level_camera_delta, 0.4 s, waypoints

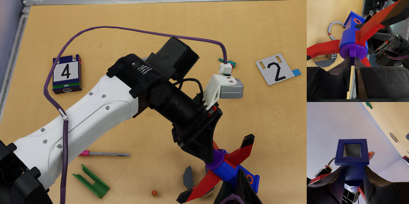R 96 716 165, 27 28 92, -66 75 -4, 31. L 42 668 205, 71 58 -39, 12 -65 -75, 9. Camera 854, -9 90 43, 99 10 0

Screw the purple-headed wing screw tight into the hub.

R499497500501500500485 L500497501538529480491
